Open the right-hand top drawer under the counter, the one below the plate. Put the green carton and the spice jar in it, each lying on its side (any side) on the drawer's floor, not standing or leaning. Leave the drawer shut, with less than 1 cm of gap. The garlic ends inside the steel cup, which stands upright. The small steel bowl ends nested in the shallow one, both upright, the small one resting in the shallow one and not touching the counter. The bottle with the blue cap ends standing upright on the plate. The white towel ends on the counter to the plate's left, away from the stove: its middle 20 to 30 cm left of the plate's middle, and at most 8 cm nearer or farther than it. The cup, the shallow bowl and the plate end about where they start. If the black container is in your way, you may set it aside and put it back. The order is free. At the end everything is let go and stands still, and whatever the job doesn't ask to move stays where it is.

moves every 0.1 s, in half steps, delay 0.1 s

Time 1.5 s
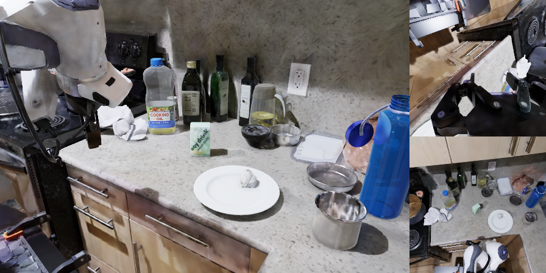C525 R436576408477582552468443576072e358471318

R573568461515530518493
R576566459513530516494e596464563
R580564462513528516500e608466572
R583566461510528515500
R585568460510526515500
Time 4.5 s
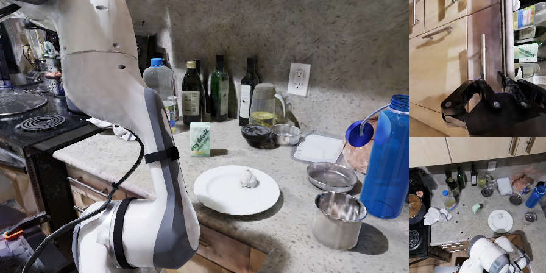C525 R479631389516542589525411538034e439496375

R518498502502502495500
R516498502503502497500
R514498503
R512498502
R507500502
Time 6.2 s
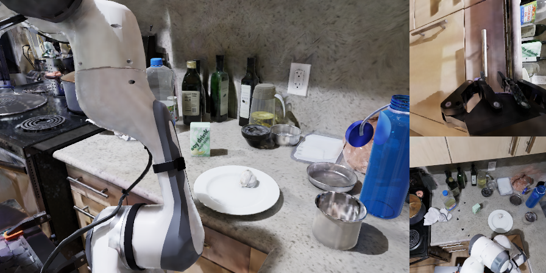C525 R483636398518538591524409534034e441501377

R504524516494498500500
R502522516494498500500
R502520516494498500500
R502520516494500500500
R502520516494500500500
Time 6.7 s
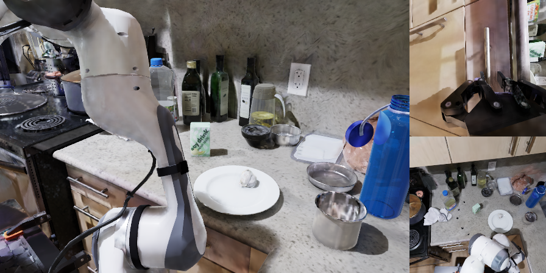C525 R483638401518538591524409534034e442503378

R501516513494498500500
R499512509494498500466
R500510506494498500466
R501508504494498500469
R501508502492498501479
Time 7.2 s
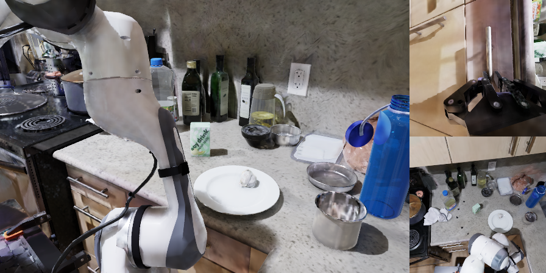C525 R484640402518538591524409534012e442504379

R500506500494498500488
R500506500494498500488
R500506500494498500488
R500506500494498500490
R500506500494498500490
R500506500494498500490
R500506500494498500490
R500506500494498500490
R500506500494498500490
R500506500494498500490
R500506500494498500490
R500506500494498500490
R500506500494498500490
R500506500494498500490
R500506500494498500490
R482508475481498507490
R465510449472498515490
R464510446470498516490
R448510422462500524490
R433512402457500528490
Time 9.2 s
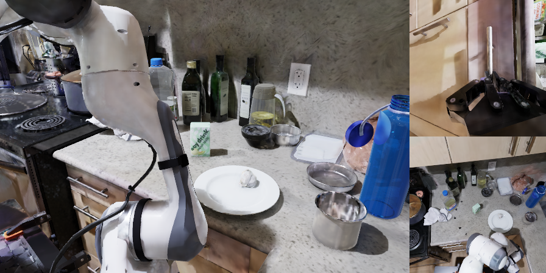C525 R482640400515545588526412540012e440501380

R437512406460502524490
R429512397456502526490
R425514392455502528490
R435514405461502526490
R434516403459502527490
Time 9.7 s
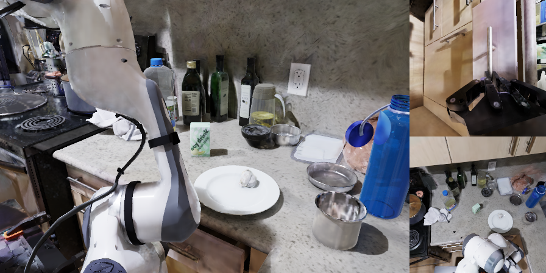C525 R476640390510560580534423554012e435495381

R435516405460502524490
R435516405460500524490
R443516419467500519490
R447518424469500519490
R449518430471502518490
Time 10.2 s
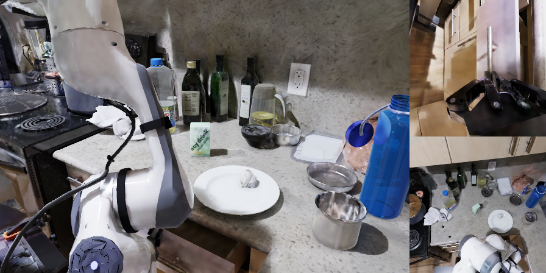C525 R469640380504571570541435564012e430490382

R450518432471500518490
R452518433471500518490
R453518435472500517490
R453518435474500515490
R454518437474500515490
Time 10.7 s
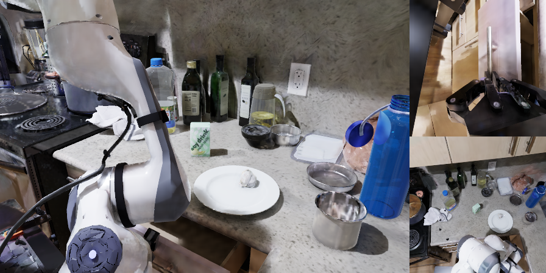C525 R467640376501576565544441568012e428488382

R454520437474500515490
R454520438475500514490
R458520443477500513490
R460520447479500512490
R461520449479500512490
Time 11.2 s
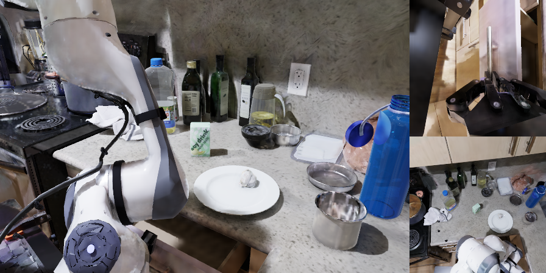C525 R466640374499578563545444569012e427487382

R461520449479500512490
R461520451481500512490
R461520451481500512490
R461520449480500510490
R461520451480500510490
R474512461480500510514
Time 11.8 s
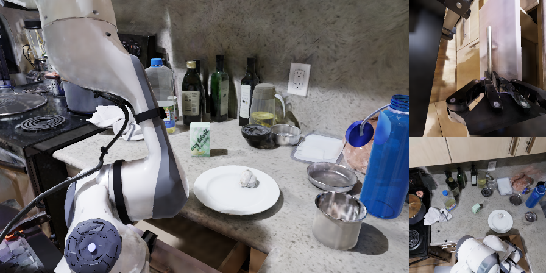C525 R466640374499578563546444569012e427487382

R485504474480500510506
R492488473480500510514
R498472473484498508512
R499440475488496507508
R501412474491496504500
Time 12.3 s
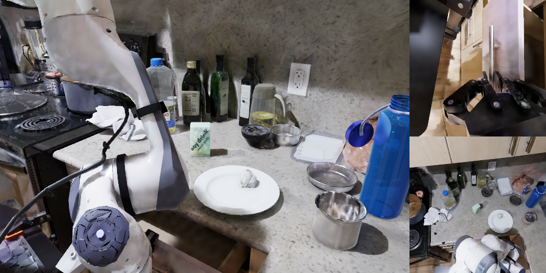C525 R466639372496582557546451574026e423484382

R498382494494492500509
R488362513495488498509
R474348543494482496517
R465342565495478493509
R464382568504486494516
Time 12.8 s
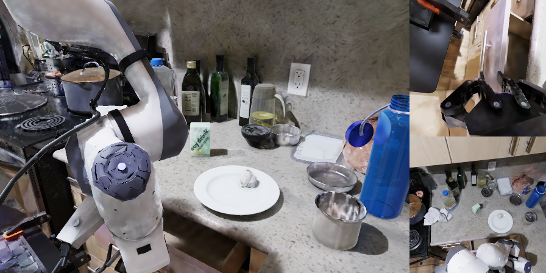C525 R468619368489589544537463585044e408471369

R472388588511482489507e366456235
R480384598514476486506
R496398598511468483500
R508414596506462483500
R514442591500458483506
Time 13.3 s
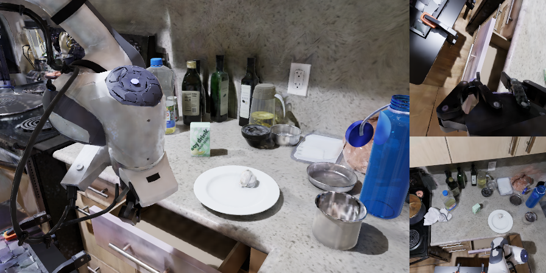C525 R466602384486589544517459589051e391463342

R519464587494452485506
R525476585492448486509
R527482580490444487500
R534488575488444485506
R536490574486444486500
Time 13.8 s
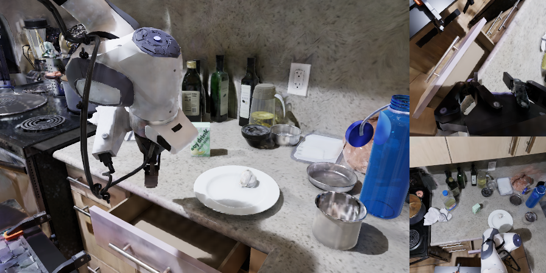C525 R471595402484591538485460590060e392463345

R538490575486444486505
R539490577489444487500
R540490579489444487505
R541490578489444487500
R542490580489446487505
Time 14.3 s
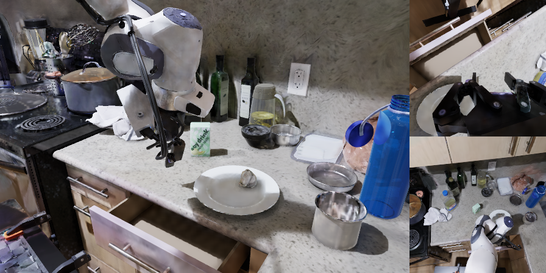C525 R476591417482595527451468581069e395464361

R545490581489446487500
R545488581490446487505
R545488581490446485500
R545486581490446485505
R545486581490446487500
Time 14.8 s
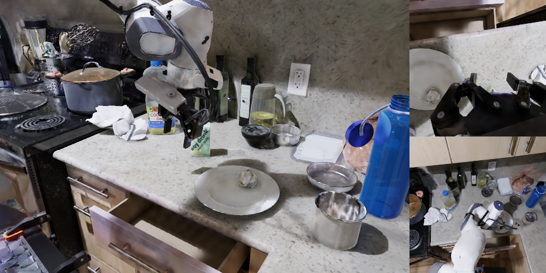C525 R483588434485597517423477560074e397468377

R546484579488444485505
R549484575488444485500
R551484575487444484506
R554482571485444484500
R543488543487460488500e524530540
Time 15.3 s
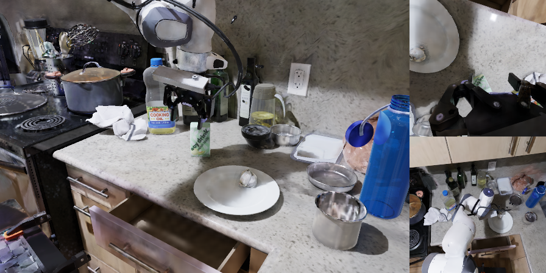C525 R488585451490599510406487531083e399474388

R542488537487464488500e524530534
R542486531487466490500
R540482530489466489500
R533484519491476493500
R530486516491478493505
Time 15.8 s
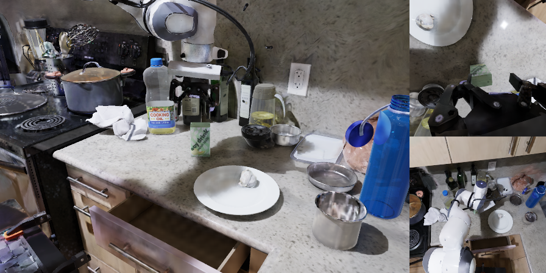C525 R493583461494600505401494512083e402478395

R527488513491480493505
R526488511491482493500
R525488509491484493500
R524488508491484495500
R524488506491486495500
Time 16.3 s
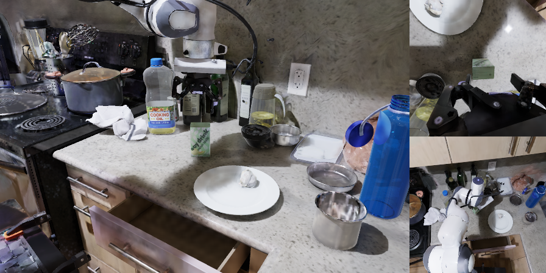C525 R495583465497600503400497502088e403481398

R523488504491486495500
R523488504491486495500
R521490498493490494500
R519492493494494496500
R515492490494496496500
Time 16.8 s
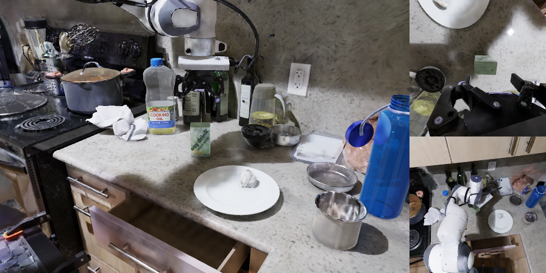C525 R496582468498600502400498496088e404483399

R515492488495496498500
R515490488495496498500
R515490488495498498500
R511492489
R506494493
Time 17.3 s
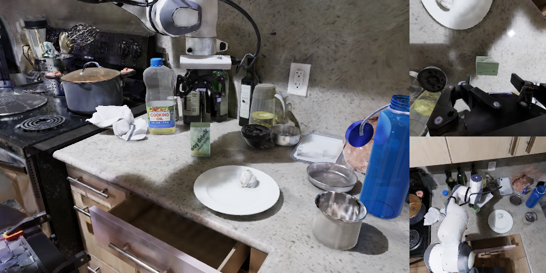C525 R498581467499600501400499495088e404483399

hold
hold
hold
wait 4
R497526499500506500500
R494550500500510500500
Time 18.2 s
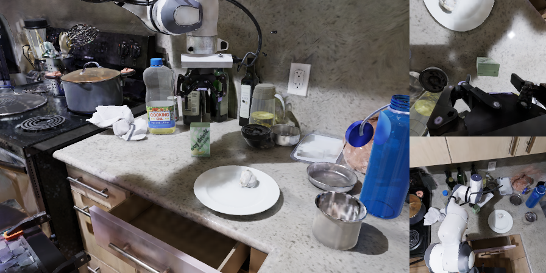C525 R498581466499600500400499494088e405484400

R494550500500508500500
R494558502501508497500
R495554504504508499500
R495550504506508498500
R495538504506506500500
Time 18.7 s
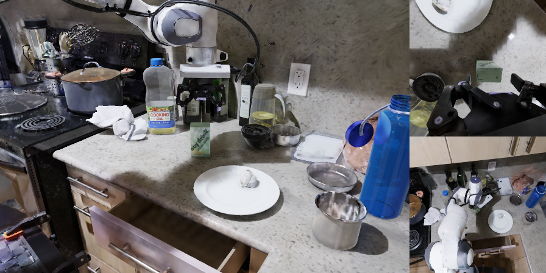C525 R498590466499600496400499498088e405486402

R495534504508506499500
R496528506508506499500
R494528507509504501500
R494526507509504501500
R494526507509504501500
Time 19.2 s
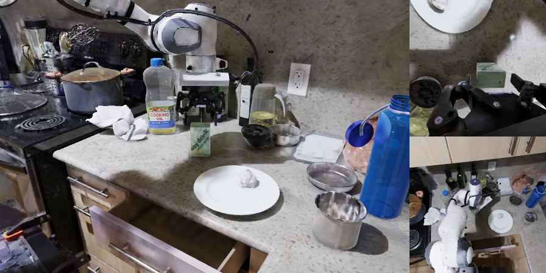C525 R498595465499600495400499499088e406488404

R496526506508504499500
R496524506510504498500
R496518506510504498500
R496512506509504501500
R494508507509502501500
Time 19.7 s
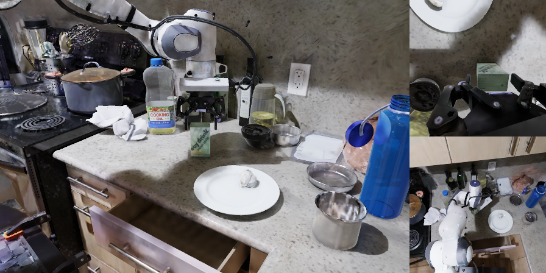C525 R498598465500600496400500499088e406489405

R494506507509502501500
R494506507509502501500
R496506506509502501500
R495504504506502500500
R496502500
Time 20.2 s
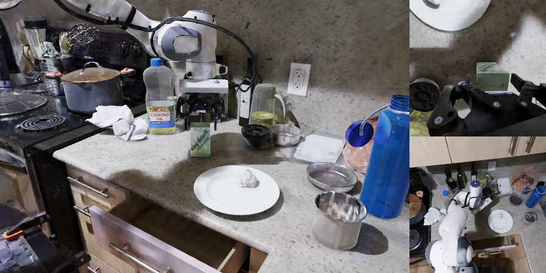C525 R498599466499600498400499501088e406489405

R496500500
R496496500
R494494500
R494494500
R496494500
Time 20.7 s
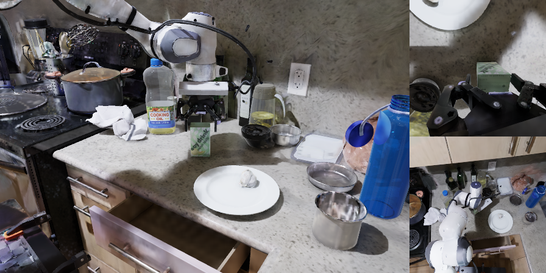C525 R498600466500600499400500501088e406488405

R496496500
R499496496
R499498496
hold
hold
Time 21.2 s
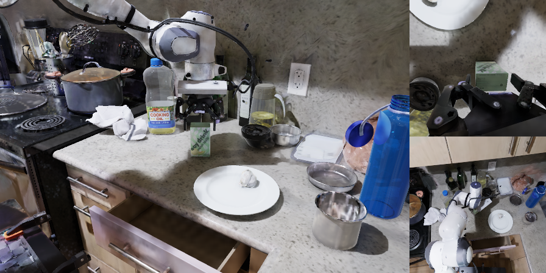C525 R497599466499600500400499501088e406488404

hold
hold
R504500499500500500460
R504500499500500500460
R504500499500500500460
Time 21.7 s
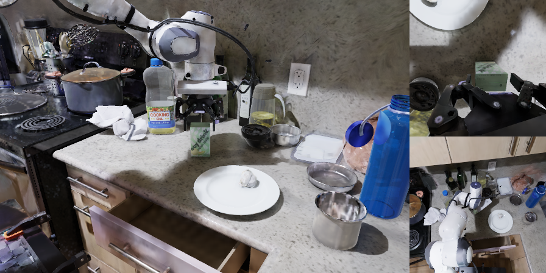C525 R497599466499600500400499501076e406488404

R504500499500500500460
R502500499500500500460
R502502499500500500460
R502502499500500500460
R502502499500500500460
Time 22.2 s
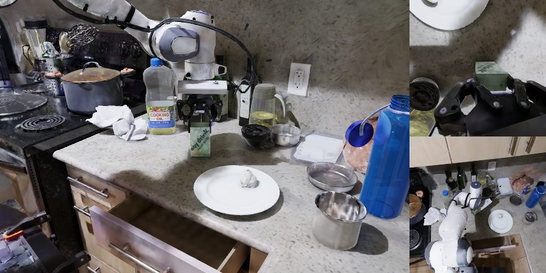C525 R497599466499600500400499501060e405487404

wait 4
R500470496
R497436493499502496490
R486420475496506491490
R469412460494512485490
R450428438492518480490
R438450423492524473490
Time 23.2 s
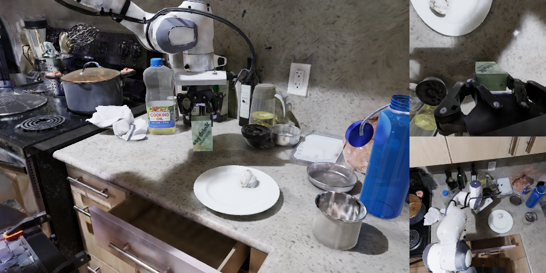C525 R498591463505600498400505503060e402483401

R441470431495520476490
R435482429497522475490
R438484423496524474490
R445484431499522475490
R441482431498522473490
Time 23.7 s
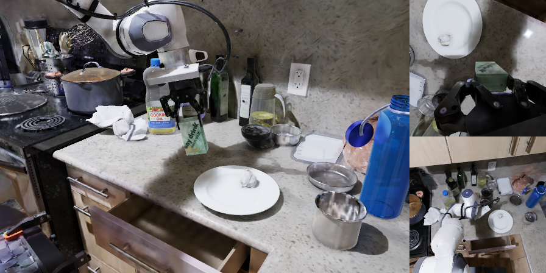C525 R489588447522597489404524517060e391472389

R441482431500522472490
R446482439501520474490
R444482440502520473490
R447480437504522473490
R455478445505520474490
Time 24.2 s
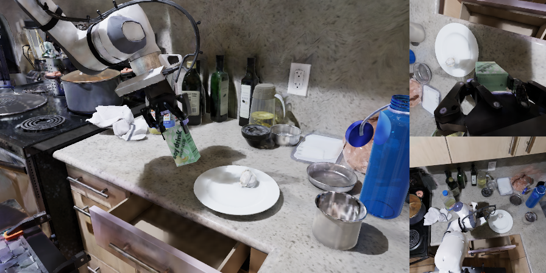C525 R480589433538590479413542526060e389466373

R454476438505522474490
R458472433504526471490
R466468440502524471490e515494395
R467470438501522470490e505496410
R474472433499522464490
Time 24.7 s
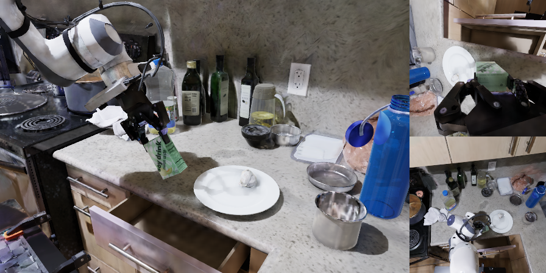C525 R469590421546584472423554535060e392463357

R485472439499520466490
R485482439498516467490
R488488442498514468490
R490490448499512470490
R496492457498508473490
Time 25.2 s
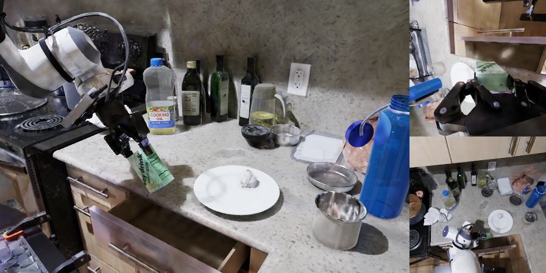C525 R461594408554576465434565539060e392463350

R505490468499506475490
R512486476499504477490
R517484483500502478490
R521480488501502480490
R524480491499502481490
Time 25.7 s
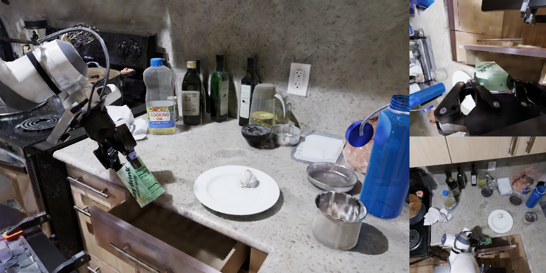C525 R457598402557573462438568538060e391463350

R526478494499502481490
R526478494499502481490
R526480494499502481490
R529478497499502481490
R533474502499502481490
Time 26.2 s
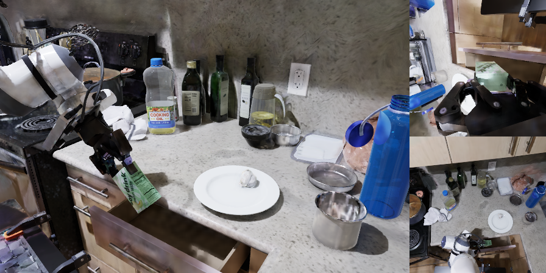C525 R455600400558572462439569538060e391463350

R535472506499500481490
R535470508499500481490
R535470508502500482490
R535470508502502482490
R531474507501502487490
